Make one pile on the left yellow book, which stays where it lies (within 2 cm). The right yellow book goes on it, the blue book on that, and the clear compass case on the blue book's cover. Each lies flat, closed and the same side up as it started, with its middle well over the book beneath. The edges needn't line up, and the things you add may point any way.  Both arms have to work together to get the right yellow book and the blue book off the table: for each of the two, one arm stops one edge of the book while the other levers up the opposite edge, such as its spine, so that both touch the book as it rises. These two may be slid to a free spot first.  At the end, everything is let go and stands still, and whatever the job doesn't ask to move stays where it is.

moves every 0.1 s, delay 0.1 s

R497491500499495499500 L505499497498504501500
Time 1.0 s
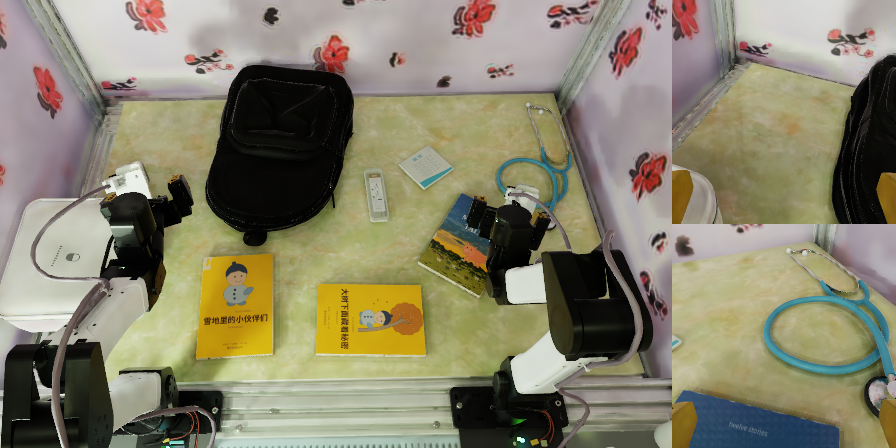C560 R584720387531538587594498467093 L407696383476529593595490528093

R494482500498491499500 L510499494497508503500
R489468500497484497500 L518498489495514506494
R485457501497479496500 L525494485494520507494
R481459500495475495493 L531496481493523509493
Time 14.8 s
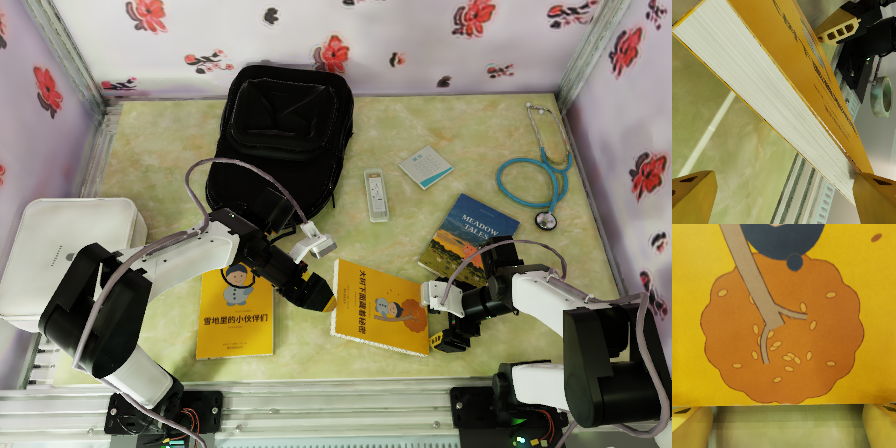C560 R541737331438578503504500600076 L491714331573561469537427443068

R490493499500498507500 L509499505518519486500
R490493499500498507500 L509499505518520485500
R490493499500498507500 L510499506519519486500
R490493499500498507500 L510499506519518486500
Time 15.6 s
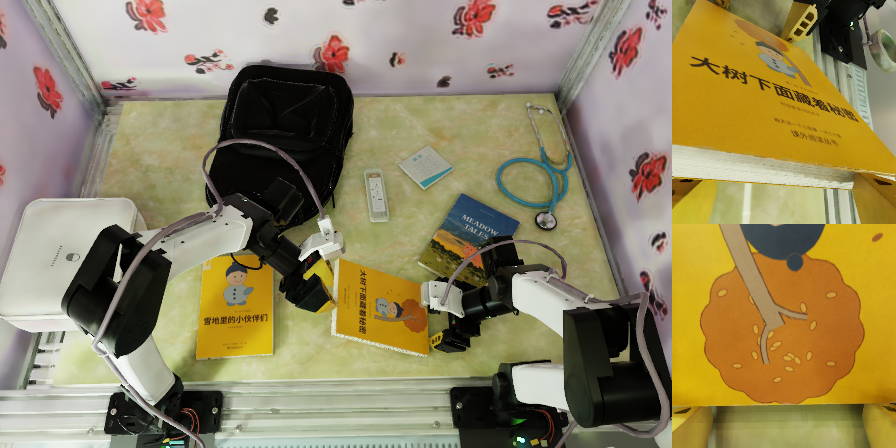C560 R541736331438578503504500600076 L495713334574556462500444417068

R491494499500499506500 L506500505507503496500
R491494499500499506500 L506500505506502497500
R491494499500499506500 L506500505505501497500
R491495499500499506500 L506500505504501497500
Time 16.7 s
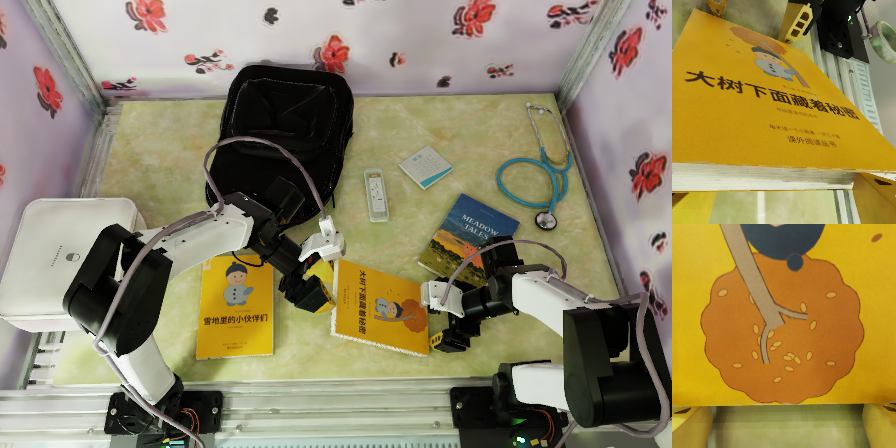C560 R540736331438578503504500600076 L495713334573556462494450414068

R500502498499500500500 L497490497491506496500
R500502498 L499485497487497497511
R500502499 L503481496483490497511
R501502499 L506481499481483500506
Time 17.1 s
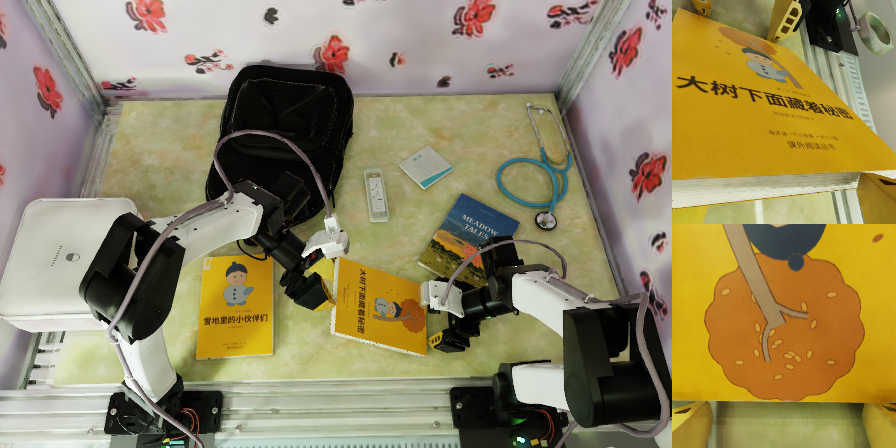C560 R540736331437577502504500600076 L496712334571555455488447416076

R502503499 L508482502480480501500
R502503499 L508484505484476501500
R503504500 L509485508488474500500
R503504500 L510485507489474499496
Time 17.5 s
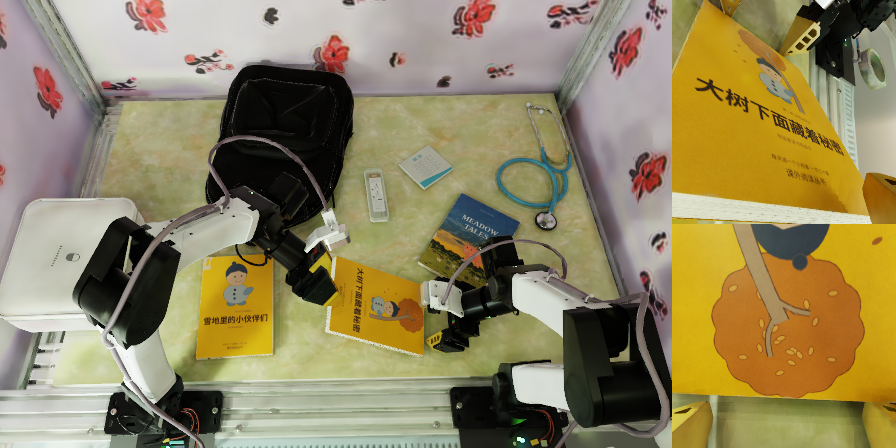C560 R539736331435576502503500600076 L497711336575553461508433426079

R503504499500501497500 L511485507490474498500
R504504499500501497500 L510487508490474498493
R504504499500501497500 L509488509490474497495
R504504499500501497500 L509487510490475496492
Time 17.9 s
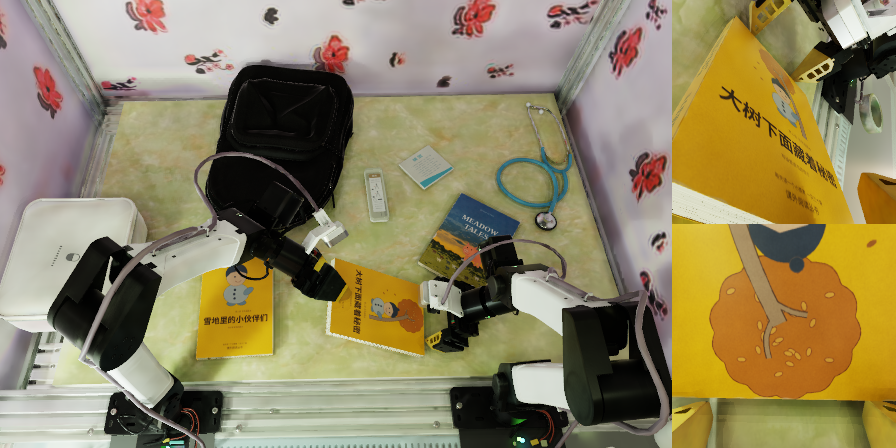C560 R539736331435576502503500600076 L499711336581552474527427438072

R504503499500501497500 L509487511490475495494
R503503499499501497500 L508486512490475494492
R502503498 L507485512490474493494
R502502498 L506484513491474492492
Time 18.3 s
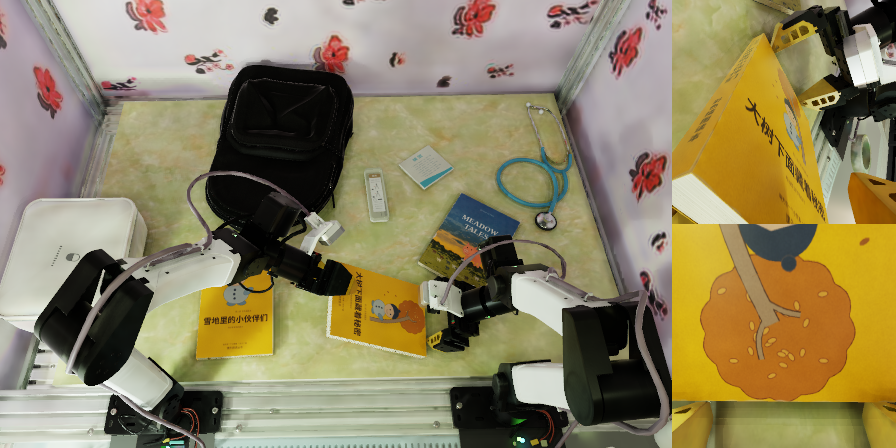C560 R540736331437577502503500600076 L501712338585551487541420456062

R501501498 L506483513491474491494
R501501498 L505483514491474489492
R501501498 L504482514491474489495
L503483512492476488492
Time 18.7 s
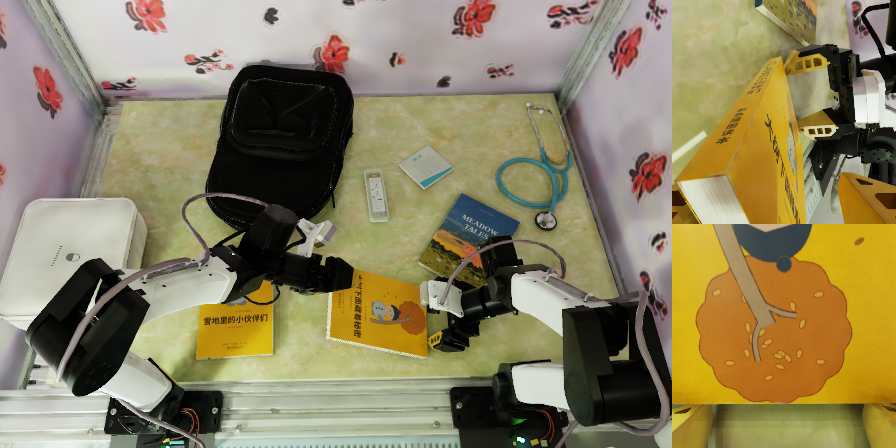C560 R540736331437578502504500600076 L502713339587550501549416477052

L502482511493478488494
L500485508497486489481
L499487505501493490483
L498488503504499492491
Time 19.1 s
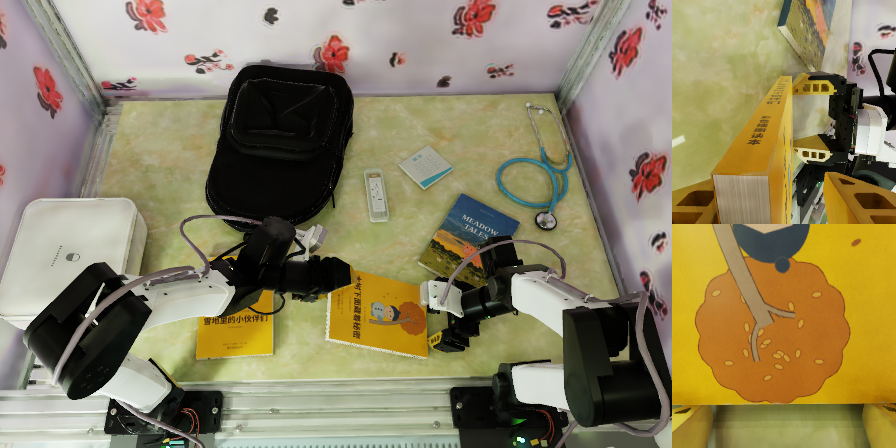C560 R540736331437578503504500600076 L502715341587548511549413495034

L498491501505501493500
L498491501505501493500
L497494500504501494471
L496497500504501494471
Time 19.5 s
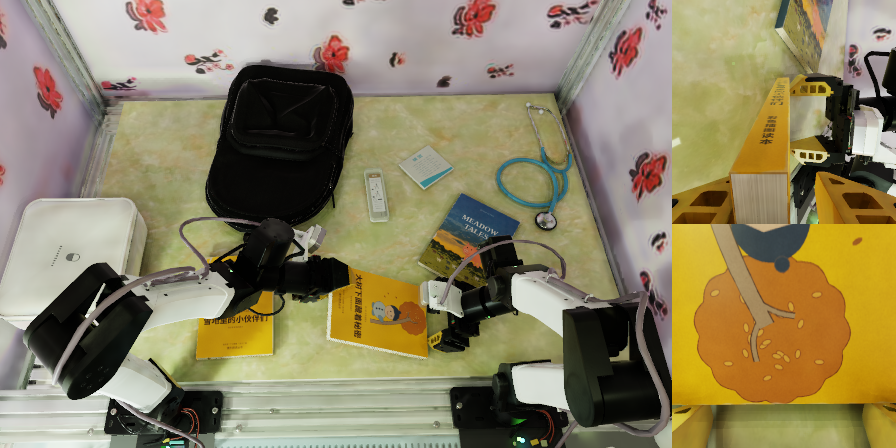C560 R540736331437578503504500600076 L503715341587547512548412495030

L496497500504501495486
L497496501504500495486
L497494502503499496486
L497494502503499496490
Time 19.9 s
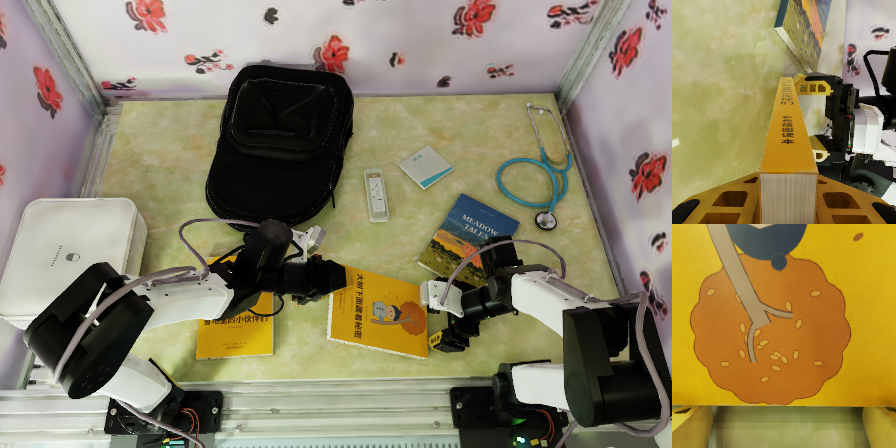C560 R540737331437578503504500600076 L502715341588546512547412494015

L497494502503499496490
L497494502503499496490
L497494502503499496490
L497494502503500496490
L498494502503500497490
L499493502502500497490
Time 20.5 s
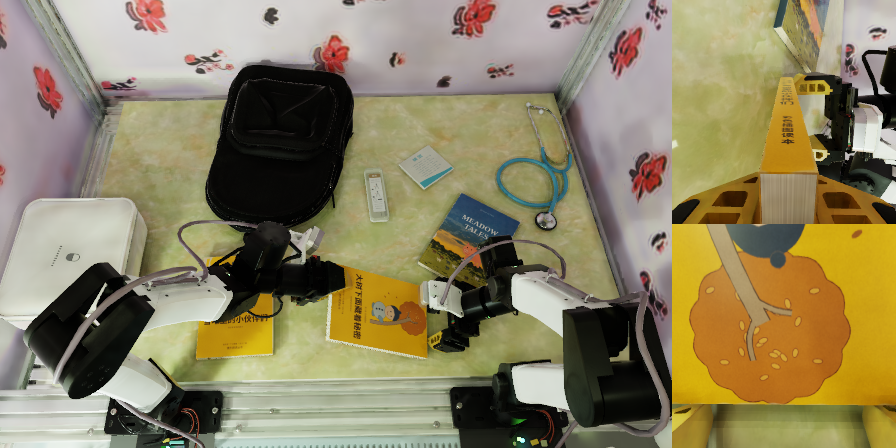C560 R540737331437578503504500600076 L502715340589545512546411494015

L500493502503500498490
L500493502502500498490
L501493502
L501493502
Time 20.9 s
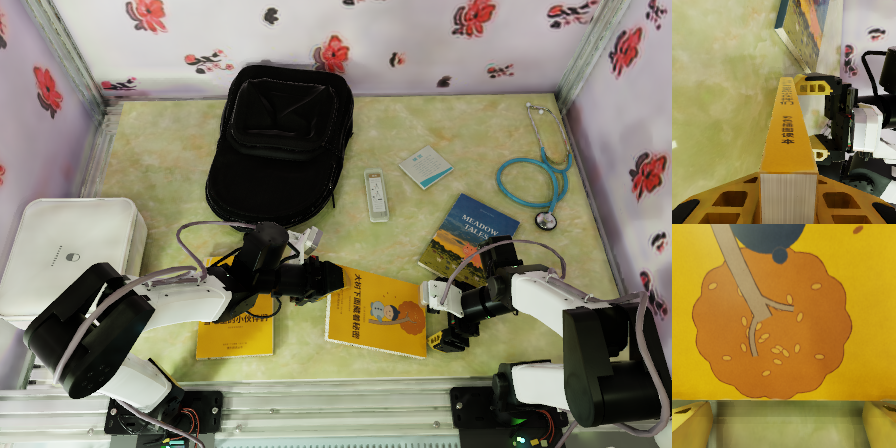C560 R540737331437578503504500600076 L501715341589544512545411494015

L502493501
L502494500
L502495500
L502497500
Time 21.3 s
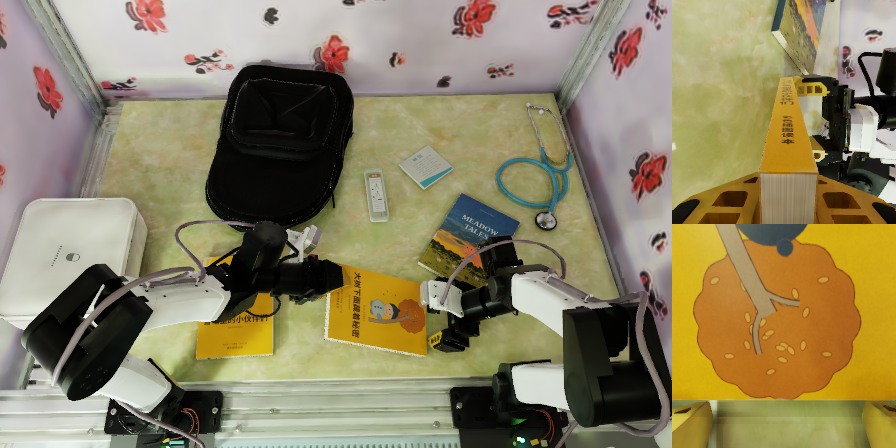C560 R540737331437578503504500600076 L501714341589544513545411493015

L501497500
L501498500
L501498500
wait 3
R506491500 L497492500497498502490
R511482500500500500500 L493486500493497503490
R516466501 L491472500493497504490
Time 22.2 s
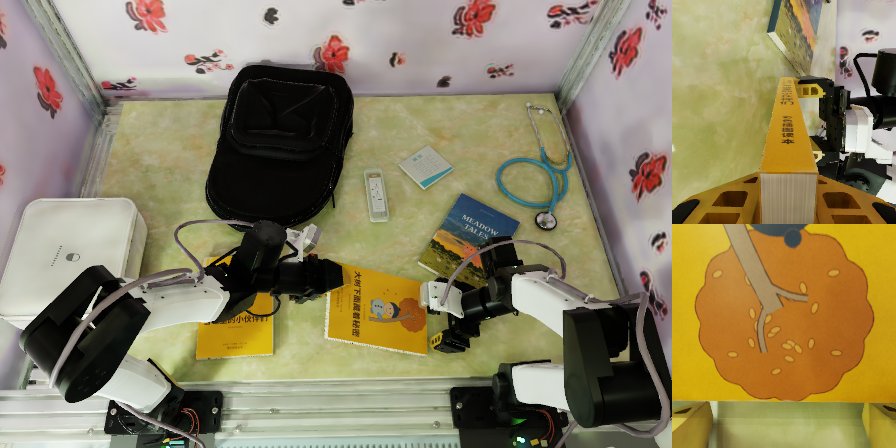C560 R541736330438578501504501600076 L501713341589543513544411492015

R518452506503500502500 L492462502493497504490
R514457517503505501500 L488469502493497503490
R511471520499511500500 L483484500493497504490
R509484523495517499500 L477500498491496505490
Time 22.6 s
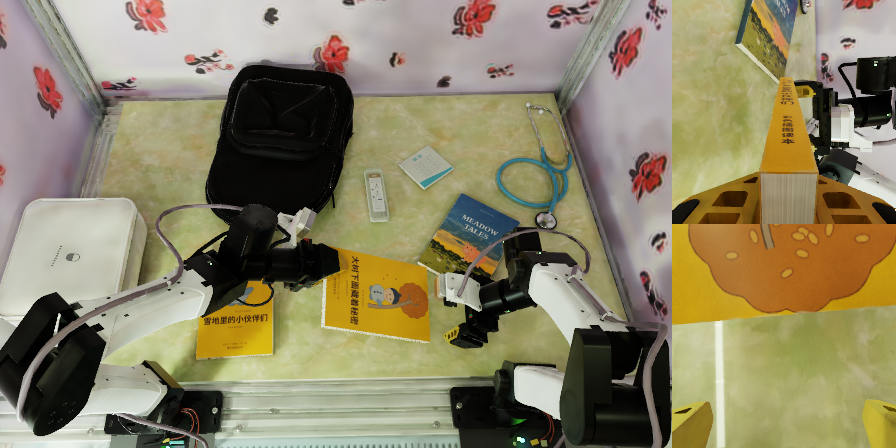C560 R547727330440580503507502600076 L499699342590541516543410492015

R511487531494523498500 L475505497491497506490
R514486540494527498500 L474502497492497504490
R515486545495529497500 L474500496494498504490
R516486548496529497500 L473501495494499503490
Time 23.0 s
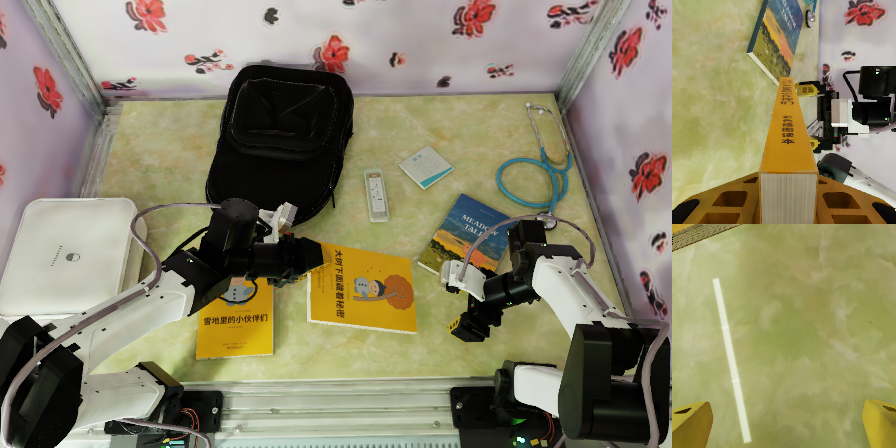C560 R550726333444583504525512596076 L491696344588543520544410497015

R517486551497530497500 L473504494493500504490
R519486555498530496500 L472506493493500504490
R520486557499530496500 L472507492493500504490
R520486558499530496500 L471506491493500503490
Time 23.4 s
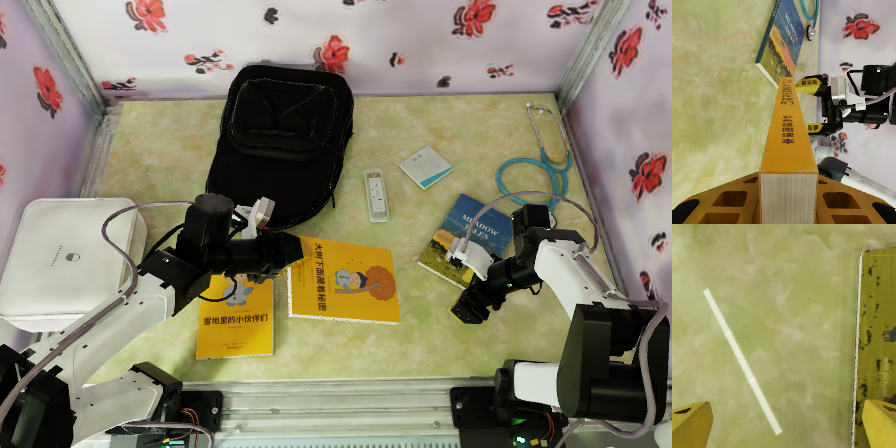C560 R554726341451587507549520585076 L483694345587543524545411499015

R521486558500530496500 L471506491493501502490
R522485559500530495500 L471507491493501502490
R522485559500530495500 L472508490492502502490
R523485560500530495504 L473508488492502501490
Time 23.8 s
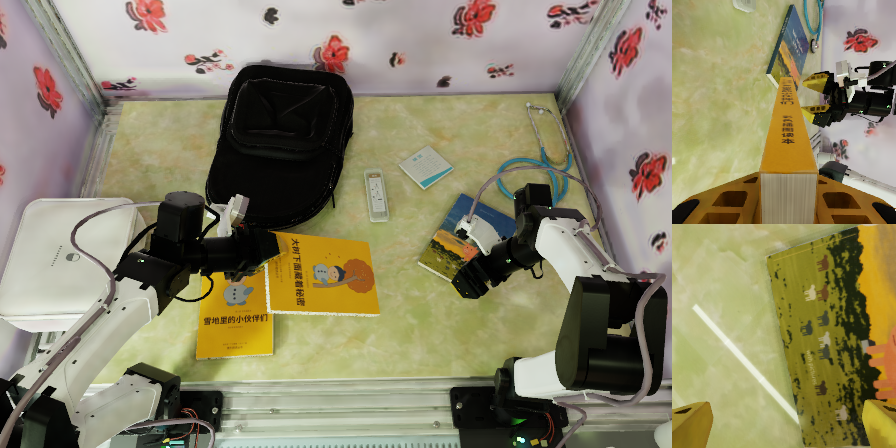C560 R559725351459591510570524568076 L473693346585543529545411500015

R523486559500531495500 L474506488492502501490
R524487557500531495500 L474504488493502500490
R524487556499531495500 L475503488493503499490
R524488555499531495500 L475501488494503498490
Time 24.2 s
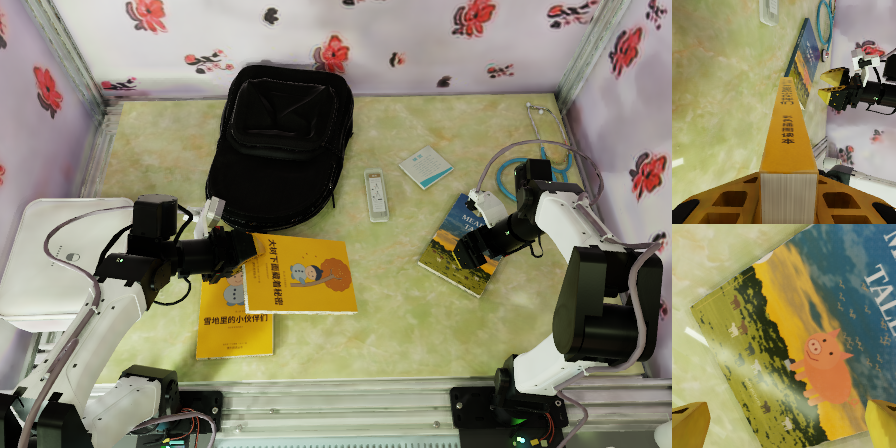C560 R565724363469594513586522546079 L463695347583546532547412503015

R524488553498531495500 L476501488493503498490
R524490549497531495500 L478504487492504497490
R524490547496531495500 L479507487491504496490
R523491546496531495500 L480509486490504495490
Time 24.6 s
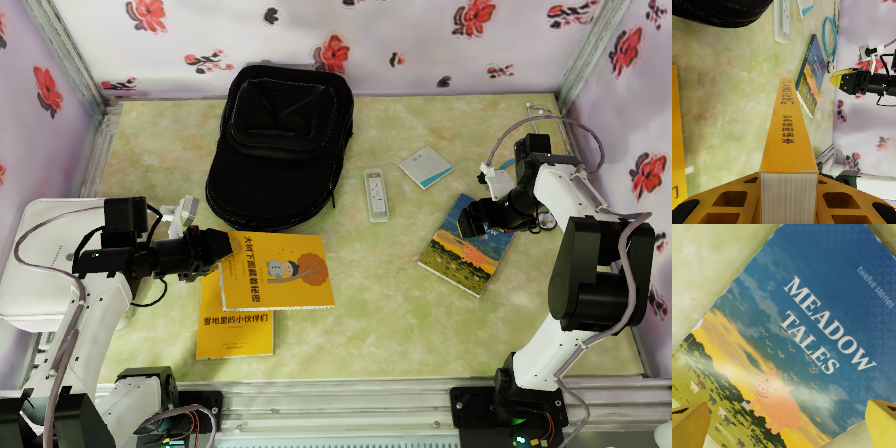C560 R570723375479597513596518521079 L452695348581546536549413502015

R523492544496531495500 L481508485490503494490
R523493542495531495500 L482507485490503493490
R522494541495531495500 L484506485490503492490
R522496539495531495500 L485507485490502491490
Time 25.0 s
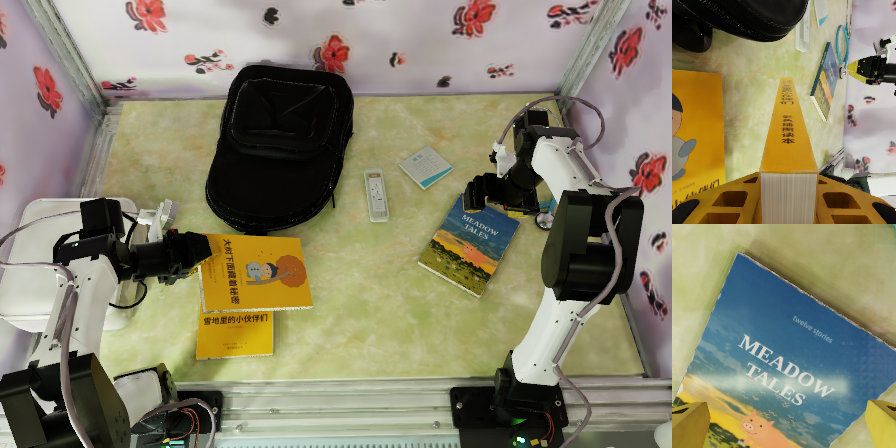C560 R575722386487599509599514495079 L442699349578549538552415503015

R522497537495531495500 L487507485491502490490
R522499534494531495500 L489507485491501490490
R521499533494531494500 L490507486490501489490
R519500527494528495500 L494505487490501488490
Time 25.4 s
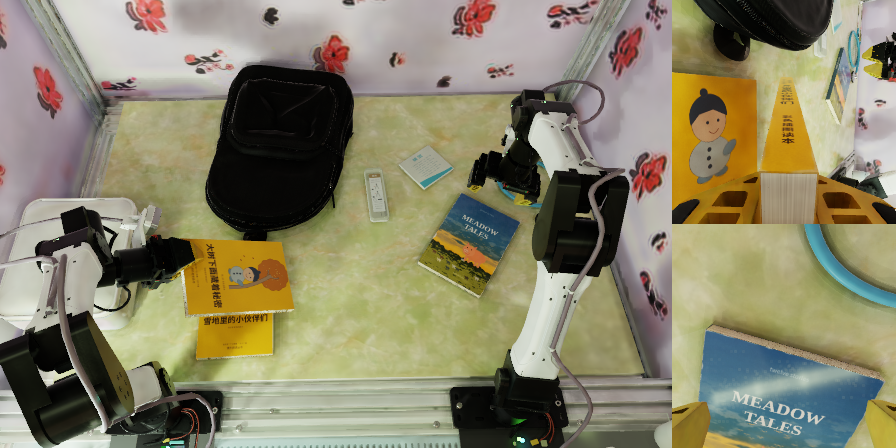C560 R579722394493600504596508472079 L435704349577550539554416503015

R518501522495525495500 L497503487490500488490
R514500513497518497500 L504504487489501487490
R511500509499513497500 L508505486489501487490
R509499507501509498500 L511507486487500486490
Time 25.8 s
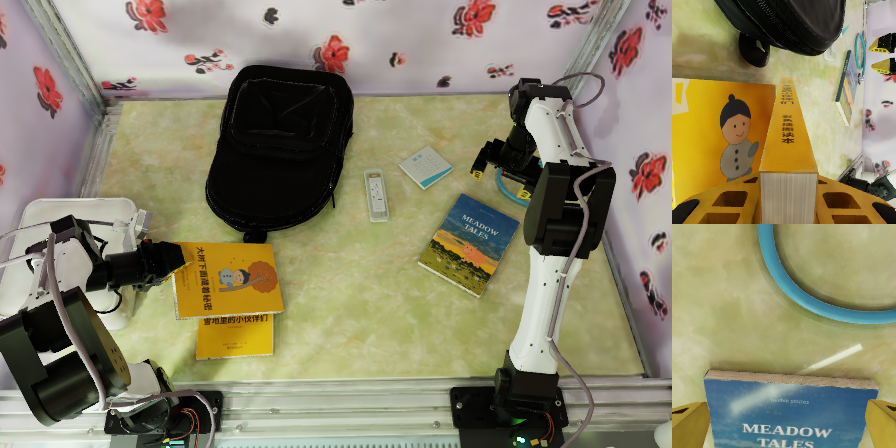C560 R582723400497600497588501452079 L430708349576550540555416500015

R509498511503507498500 L511506486487500487490
R508499513504505499500 L511507486488499487490
R508499514504505499500 L511509485488499487490
R507500512504504499500 L511511485488499487490
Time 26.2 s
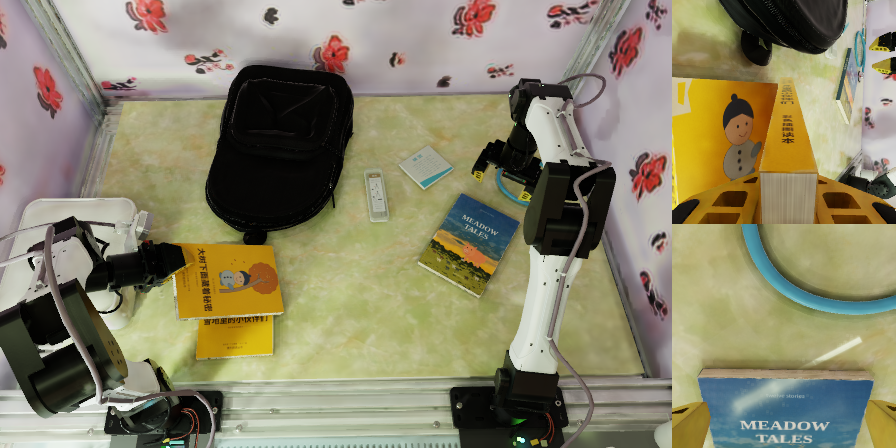C560 R583722400498600496586499449079 L430709350577549540554416500015

R505501508503502499500 L510512486487499488490
R502501505 L510511486487500489490
R500501506 L509508486488500490490
R500501506 L509507485488500490490
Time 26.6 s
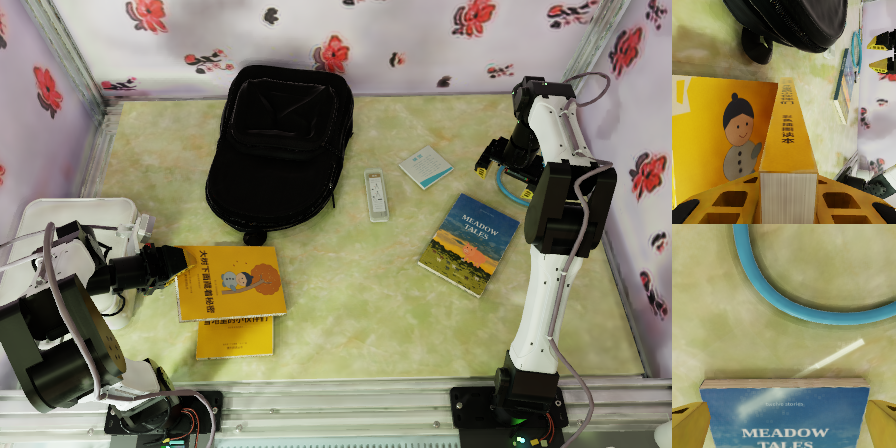C560 R584722401499600497584499446079 L430711349578547540551414501015

R500501505 L509507485488500491490
R500500504 L509506485488500491490
R500499502 L509506485487500491490
L508505486488500492490
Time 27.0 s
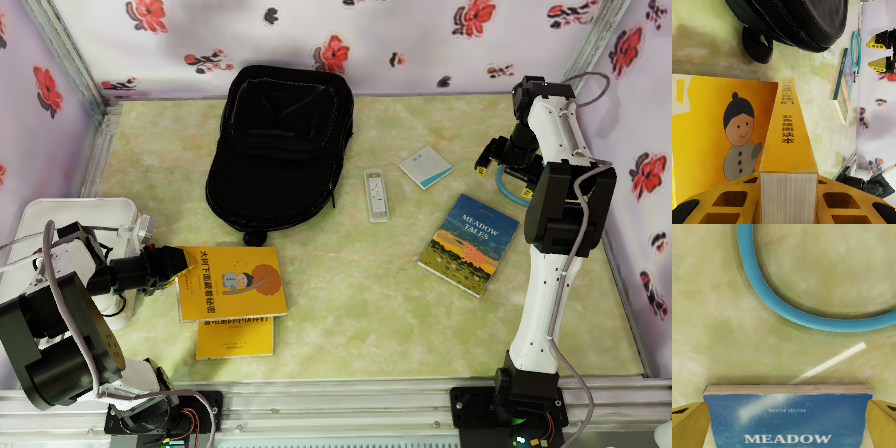C560 R584723402499600498584500446079 L430712349579547540551414501015

L508502487490500493490
L508500487491500494490
L507499488492500495490
L506497491492500495490
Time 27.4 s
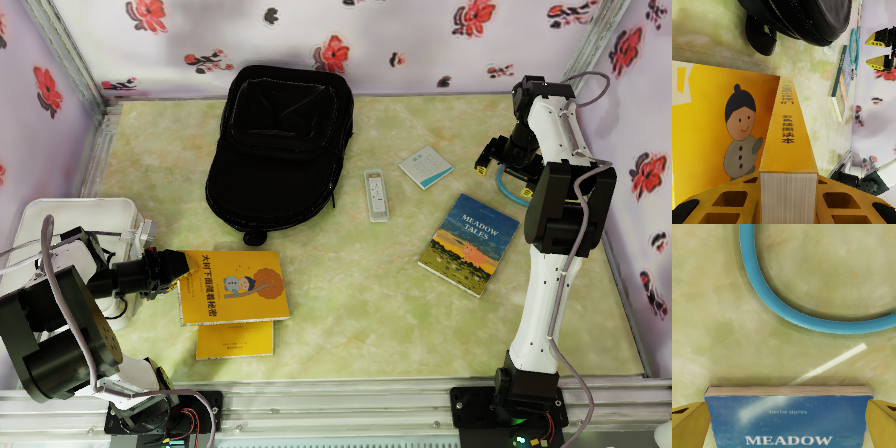C560 R584723402499600499584500446079 L431713348580546538548412504015

L504497493494499496490
L503497495495499497490
L502497498497499498490
L501498499
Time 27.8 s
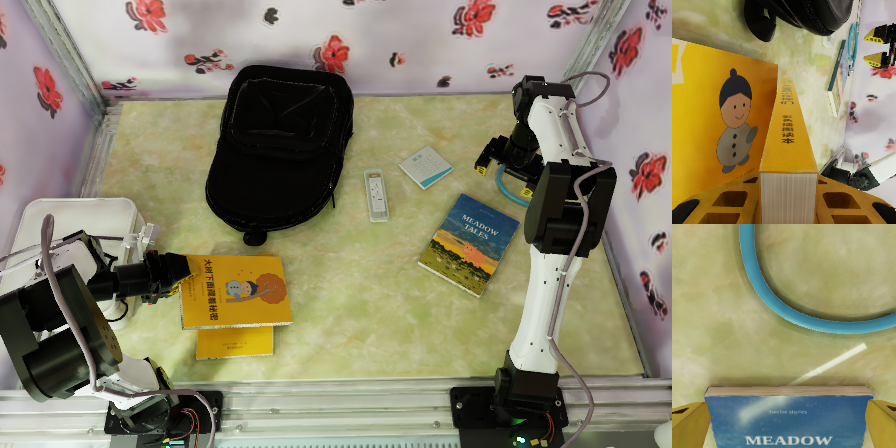C560 R584723402499600499584500446079 L432713346582545535546411508015

L500498500
L500498501
L500498501
L500498501
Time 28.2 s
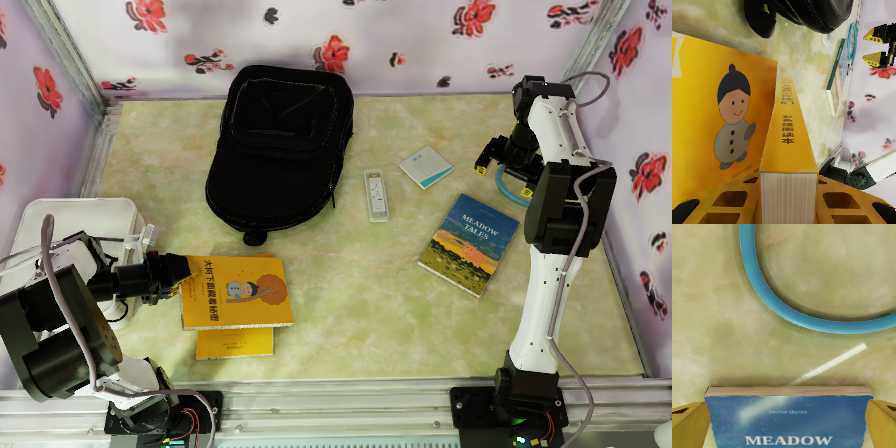C560 R584723402499600499584500446079 L432713346582545535545411510015

L499498502
L500498501
L500498501
L500499501
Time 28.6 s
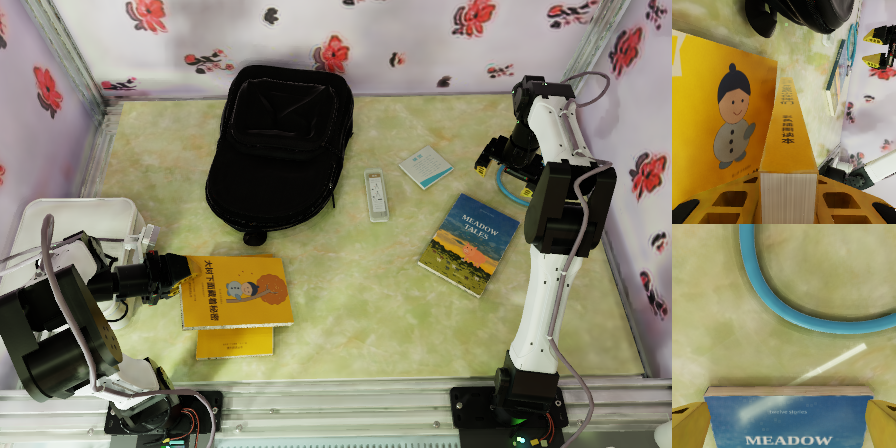C560 R584723402499600499584500446079 L432713346582545535544411511015

L500498501
L500499501
L499499501
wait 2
R497514498501501500500 L498504501501500501516
R495529496501503500500 L496508500500500502516
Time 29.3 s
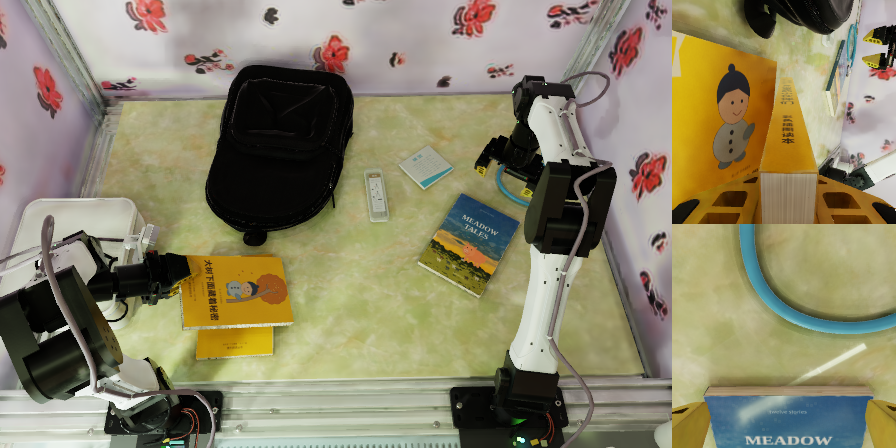C560 R584723402499600499584500446079 L432713346582545535545411511016

R495534498502503500500 L493517500499500507529
R498526507506503500500 L491527499498501512516
R498515512508502499500 L487538498497501517514
R497512509506502499500 L482546497496501520506
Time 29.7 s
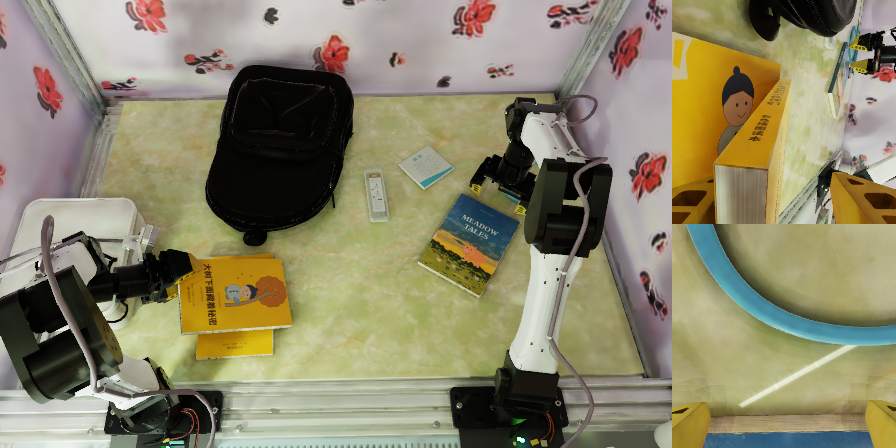C560 R584735399499600495584499446079 L432715346581547536546412511047

R496508504505502500500 L473541495496501519500
R495506501504503500500 L465534495497501518500
R493504498503503500500 L460525493497502514500
R491505494501503500500 L458518491497503512500
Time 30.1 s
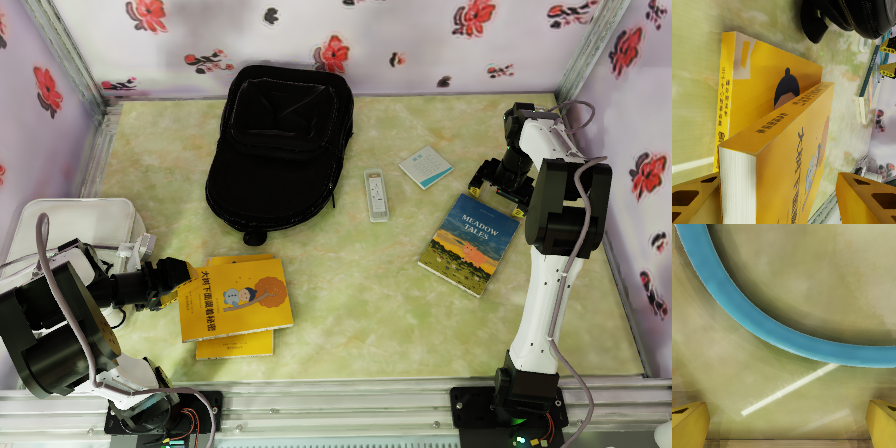C560 R584737399499600499584500446079 L426722345575556537555417513051

R486505488500503501500 L460503489496504509500
R481505481498504502500 L465492484494504507500
R476505475497506503500 L489493489495508511506
R473504472497506503500 L503496498501512518506
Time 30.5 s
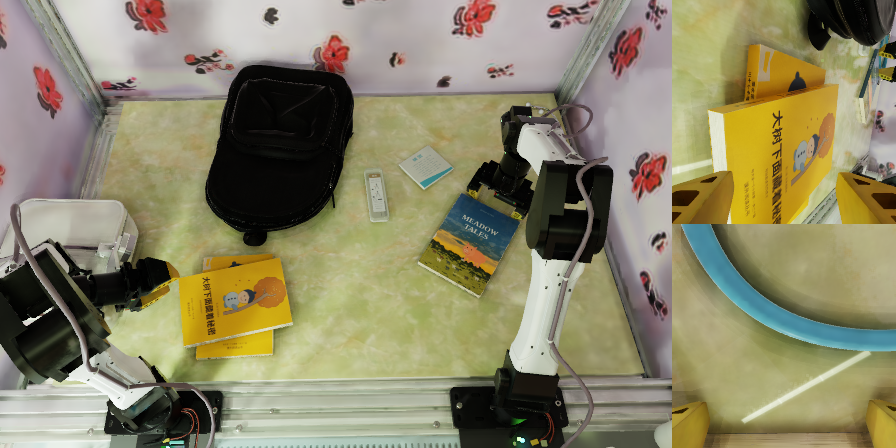C560 R582737397501600501583500445079 L419718343575555537554417513052

R475504475497506503500 L505502503504511521500
R475504474497505503500 L517502506506512520506
R476504474497505503500 L524505506505511518506
R476504473497505503500 L527508505504510517500
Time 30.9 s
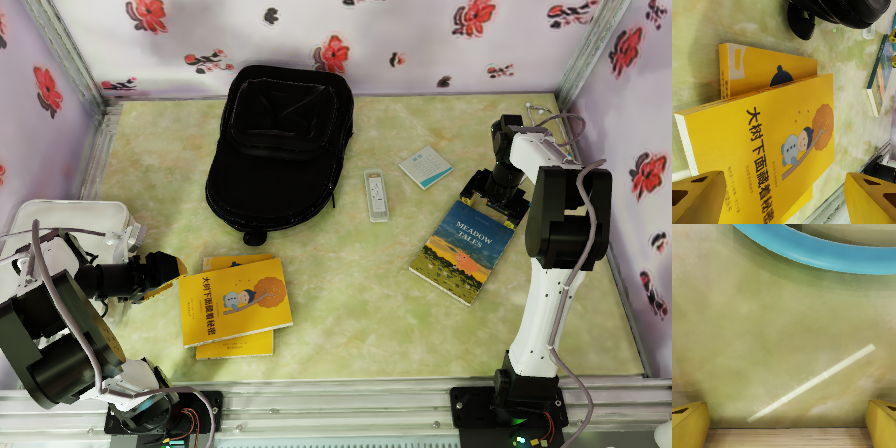C560 R578737392502600502581500442079 L425714344572561533565424502061

R474504472496505503500 L529510504504509517507
R474504473496505503500 L528511507506507517507
R474504473496505503500 L527512508506506517500
R474504472496505504500 L527511510508505517505
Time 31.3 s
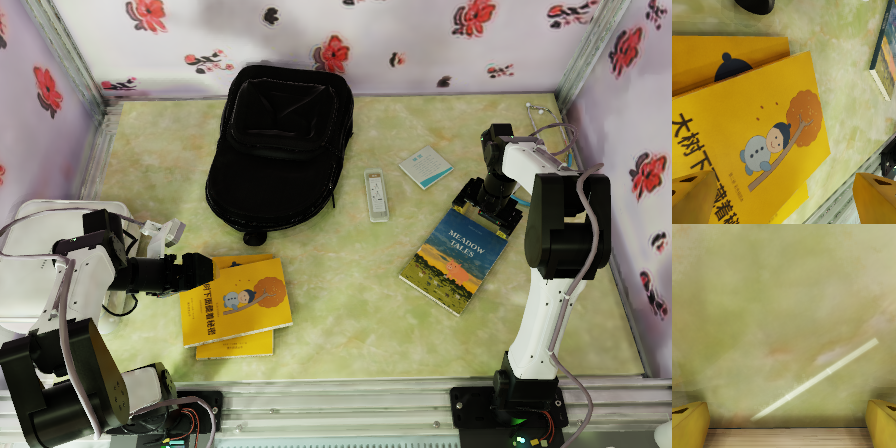C560 R573737386502600502580500439079 L439713342570567525571430488069

R474504471496506504500 L527511512509503518505
R474504471496506504500 L527510513510502517500
R473503470496506504500 L527510515512501517506
R473503470496505504500 L528509517513501516506
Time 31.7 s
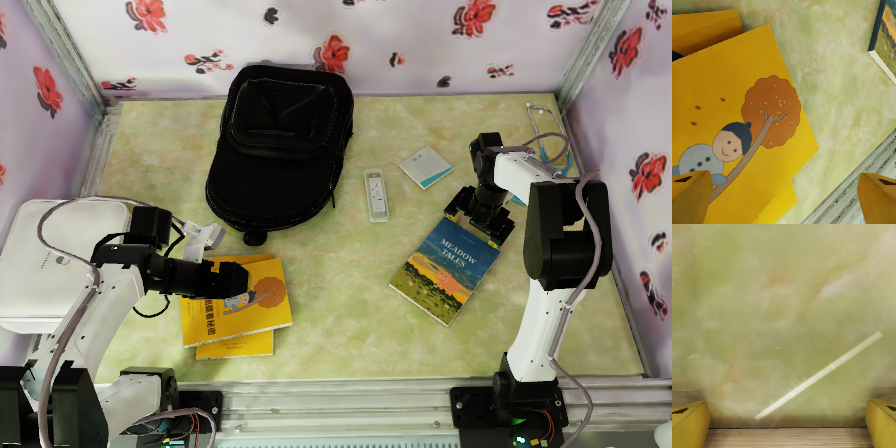C560 R568737381502600502578500437079 L453713339566573518575438475074

R474503471496505504500 L528508518514500516500
R474503472496505504500 L529507519516500515500
R474503471496505504500 L531506520517499514500
R475503472496505504500 L531505521517499513500
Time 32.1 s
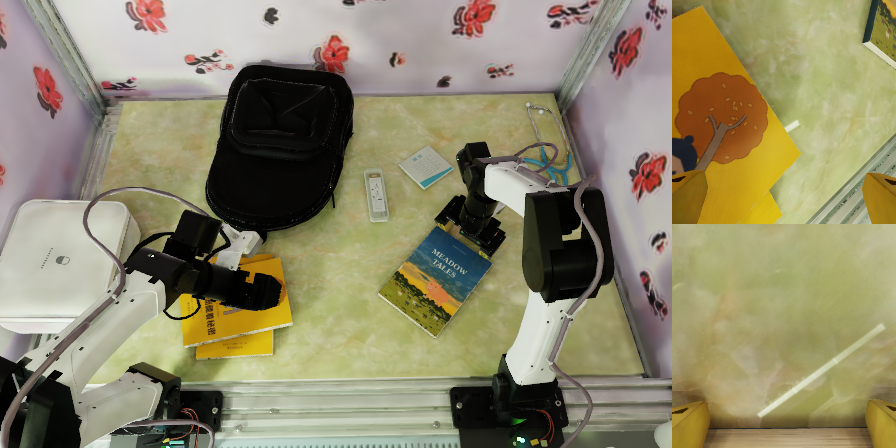C560 R563737375502600502576500435079 L465715335560579514577448464078

R477503474495504504500 L534505521518499513500
R480503477495503504500 L537501523519499511500
R483503478495501503500 L540495525521500509500
R486502482495501504500 L543492526522500507500
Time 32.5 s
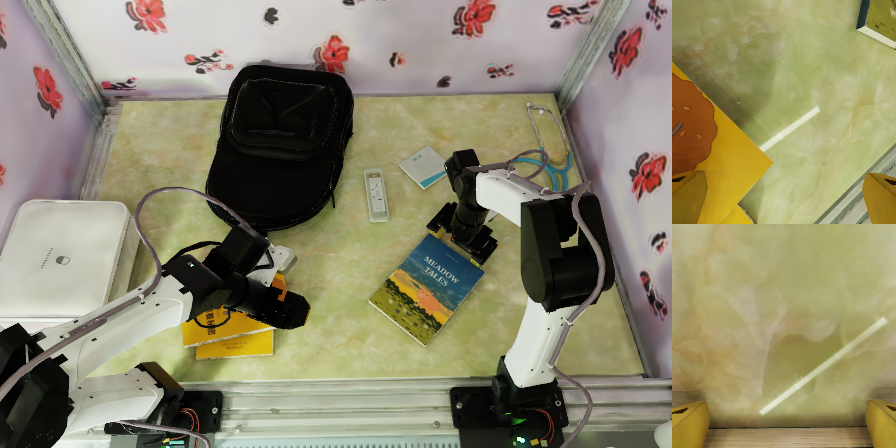C560 R558737371502600502575499434079 L475720330551585511579459454078

R488501487494501505500 L546493524523501507500
R490500491493502505500 L546494521522501506500
R491498495490502509500 L547494519522501506500
R491496499487502511500 L548494517522501505500
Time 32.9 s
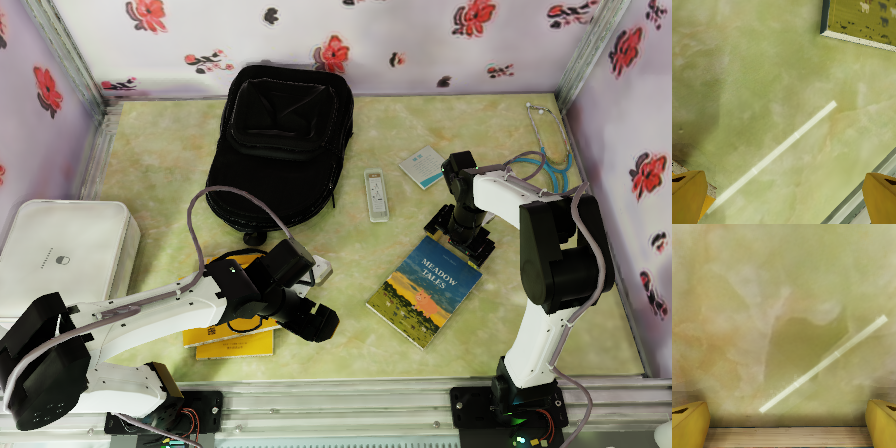C560 R557737370502600501576499434079 L486721327545588513576469443078

R491496502485501513500 L548494516522501505500
R494497500484501513495 L547496513521502504500
R494497495484500513495 L544496513521501504500
R493498492485500512500 L539496513520501503500
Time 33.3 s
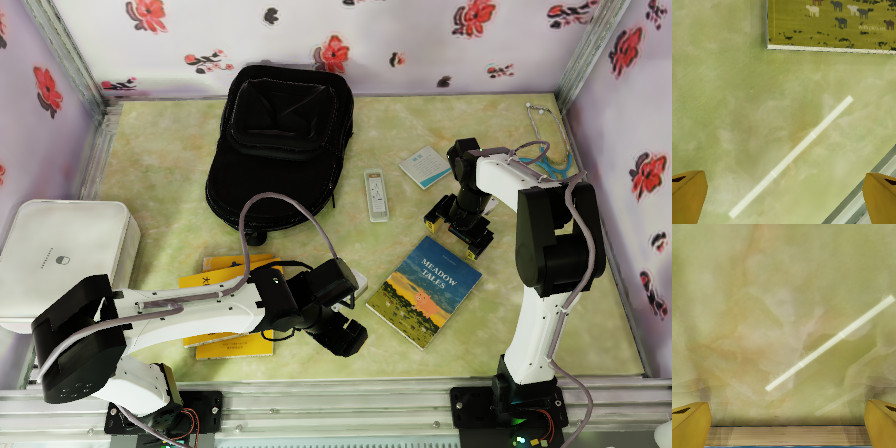C560 R556736374493600494575501433078 L497722323539591516572480434078

R492498490486499511500 L534496513518500503500
R492498490488500509500 L525496516516498502500
R493498490490500507500 L521497515515498502500
R494499490492500505500 L518499514514498502500
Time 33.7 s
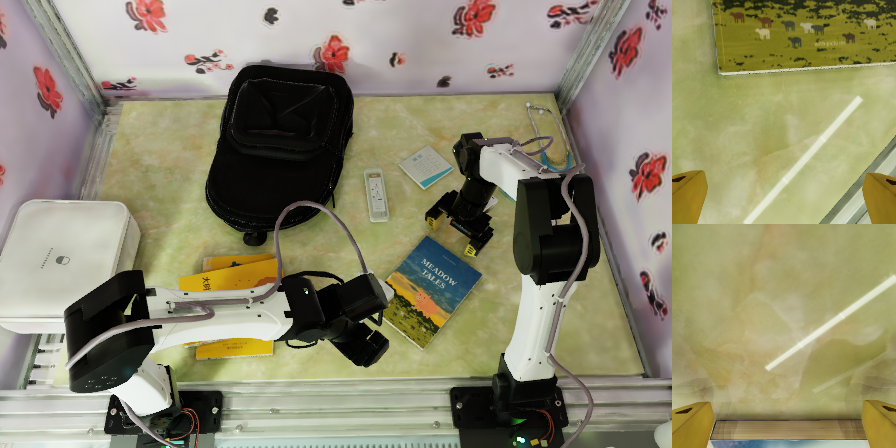C560 R555735374486598485575501434075 L507723321537591520568488427078

R495499491493501504500 L518499513514498502500
R495500492494501504500 L518499513514498502500
R495500493495501504500 L517499513514498501500
R496501494496501503500 L517499513513498501500
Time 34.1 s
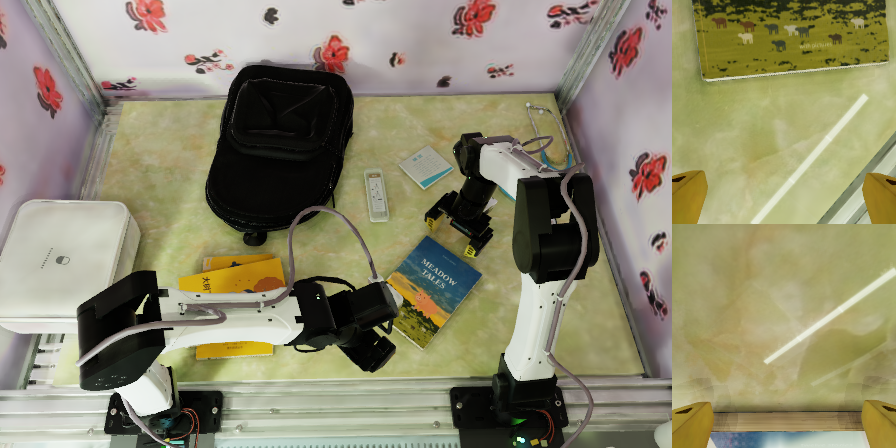C560 R555735373484597482575500434075 L510723319535591521566492425078

R498500496497501502500 L516499513513498501500
R499500498 L516498515513498501500
L513498516513497500500
L511498517512497500500
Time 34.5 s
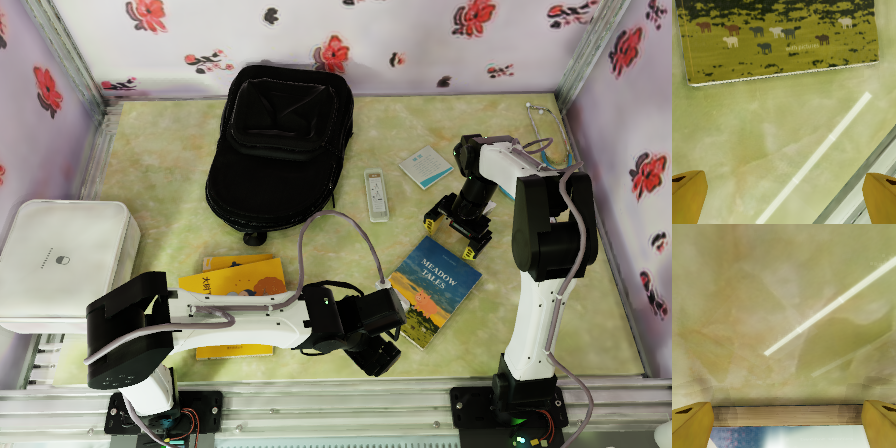C560 R554735372481596479575500434075 L512724318534591522565494424078

L510498517512497500500
L510498517512497499500
L511498517512497499500
L510497516511497499500
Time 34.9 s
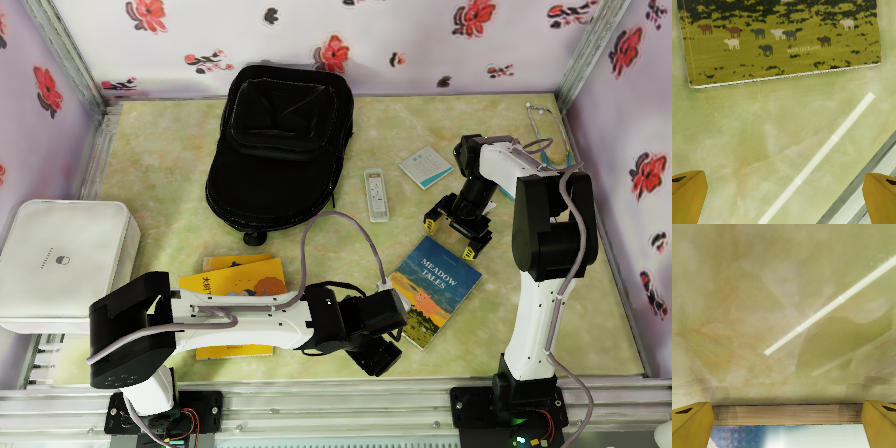C560 R554735372481596479575500433075 L512724318533591523565496424078

L510495515509497498500
L508494513508497497500
L504495509506498498500
L501498505503499499500
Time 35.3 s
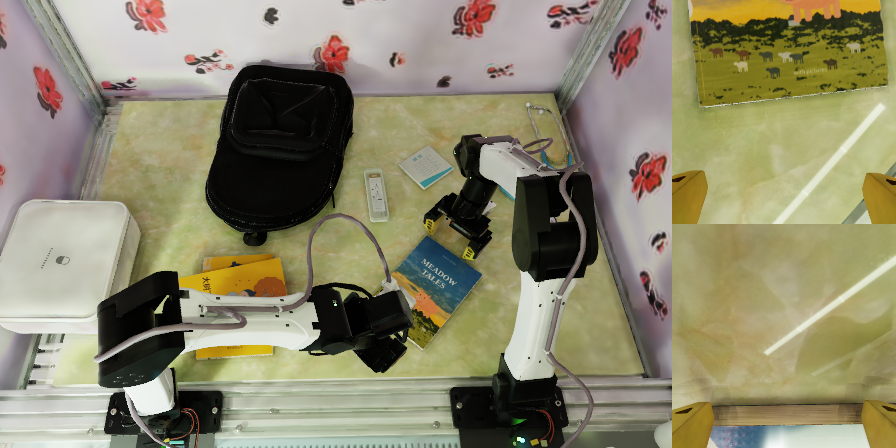C560 R554735372481596479575500433075 L514724321533589530566501425078

L499500502
hold
hold
L498501499
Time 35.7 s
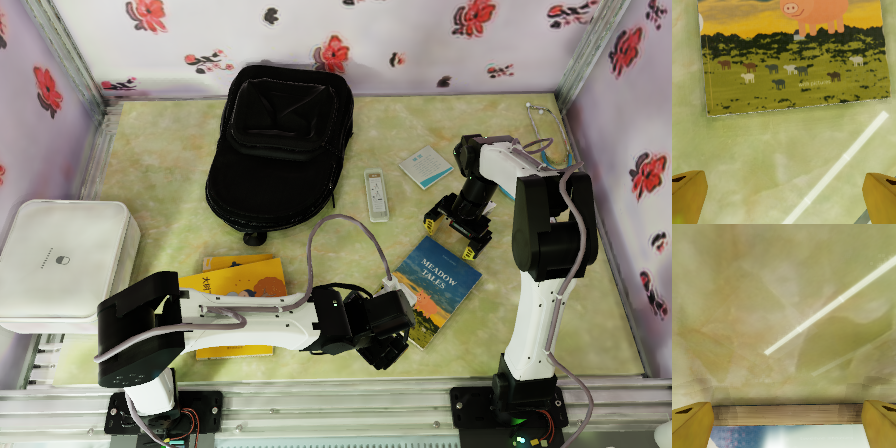C560 R554735372481596479575500433075 L515723322534588533567502426078

L498501499
L498501499
L498501499
L498501499
L498501499
L498501499
L498501499
L498501499
L498501499
L499501499
L499501499
R503502500 L508513500
R505504499 L516525501
R506504499 L520529502
R504506498 L518531503
R502508498 L516526503501500496500
R501509498 L515521503501500495500
